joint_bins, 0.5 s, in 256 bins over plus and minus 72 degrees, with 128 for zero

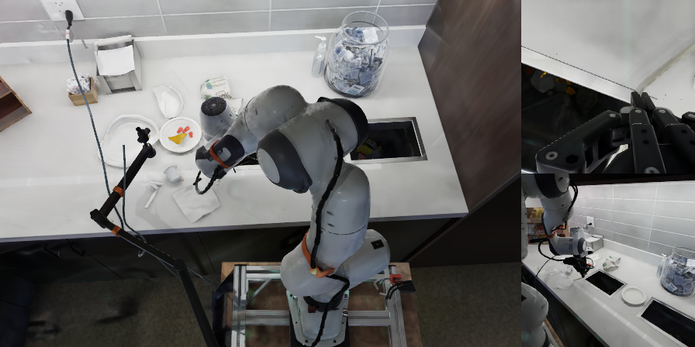R joints 17 16 18 -137 -12 154 19, 406 300 52, 1 0 -100, -43 90 0, 4. Camera -231 168 1257, 45 0 -89, 1 -100 0

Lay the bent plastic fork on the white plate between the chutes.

115 115 123 113 137 131 101 1
